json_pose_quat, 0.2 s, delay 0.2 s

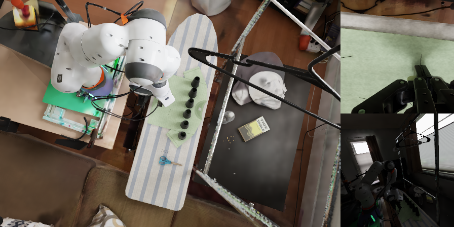R 303 58 153, 1 0 -100, -14 99 0, 1. Camera 435 -202 1425, -5 15 -99, 95 30 0
{"arm": {"position": [0.303, 0.058, 0.153], "rotation": [0.007, -0.070, 0.998, -0.001], "gripper": 0.001}}

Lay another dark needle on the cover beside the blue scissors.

{"arm": {"position": [0.321, -0.014, 0.194], "rotation": [-0.003, -0.065, 0.998, -0.002], "gripper": 0.000}}
